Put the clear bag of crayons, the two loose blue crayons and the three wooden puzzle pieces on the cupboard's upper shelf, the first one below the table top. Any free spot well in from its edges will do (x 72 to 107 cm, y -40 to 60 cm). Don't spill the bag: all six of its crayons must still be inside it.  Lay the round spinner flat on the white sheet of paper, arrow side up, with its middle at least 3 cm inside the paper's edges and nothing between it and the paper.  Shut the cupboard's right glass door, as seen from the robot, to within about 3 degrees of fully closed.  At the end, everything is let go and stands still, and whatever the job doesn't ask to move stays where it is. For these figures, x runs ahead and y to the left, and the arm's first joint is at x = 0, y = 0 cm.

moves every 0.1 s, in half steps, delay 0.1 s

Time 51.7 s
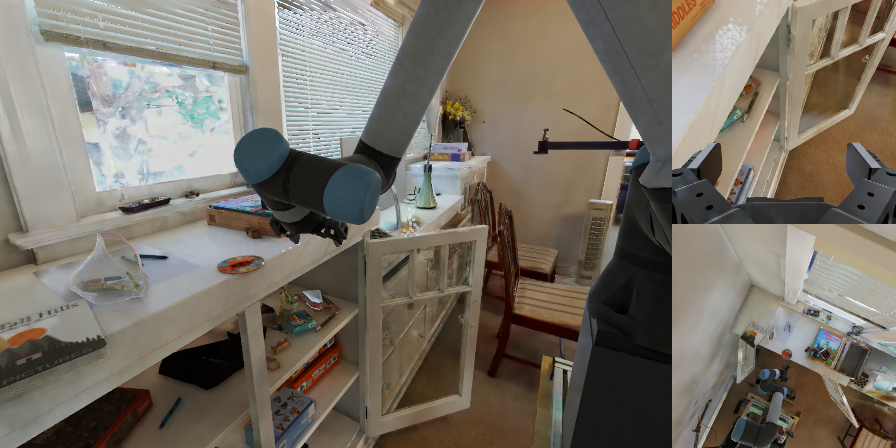C516 R487558416519568570596501473085

R363518591496530501500
R353514598496532501500
R352510602496536501500
R354506602498538500500
R362500601498540500500
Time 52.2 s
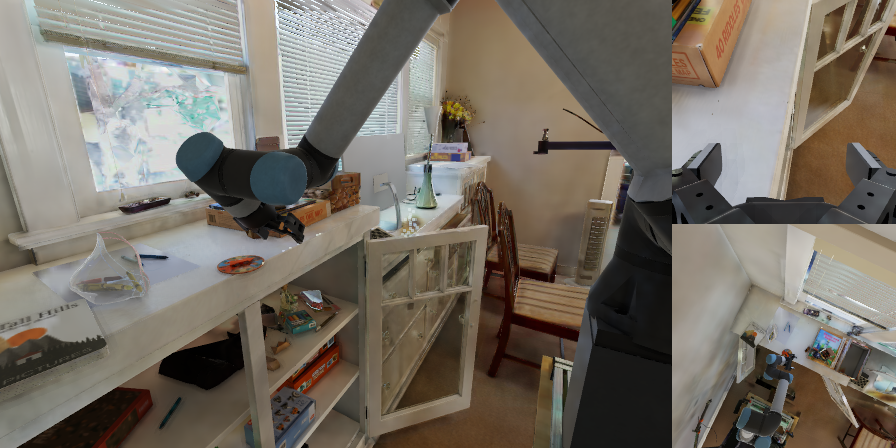C516 R466560429529570565591501459085

R372494598500540500500
R385490592500540498500
R400486586502538498500
R415482578502536498500
R430482568503534496500
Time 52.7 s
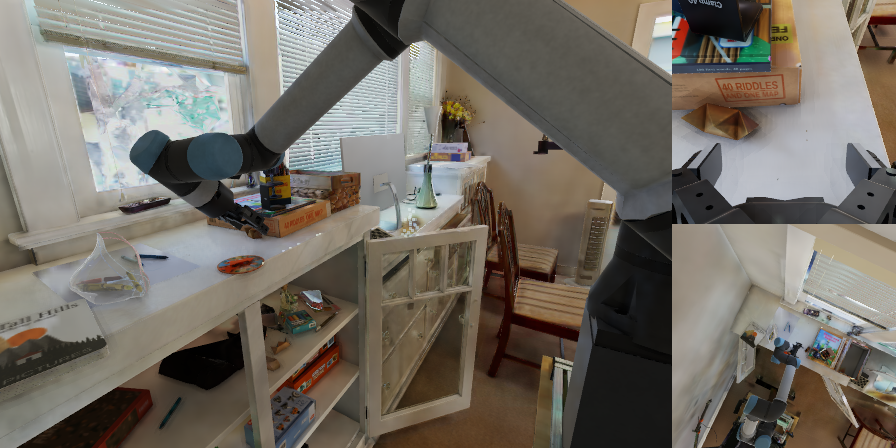C516 R447558443542570558581501441085

R445480558503532496500
R460482548503530496500
R471484540503526496500
R482488531502520498500
R489494522502514498500
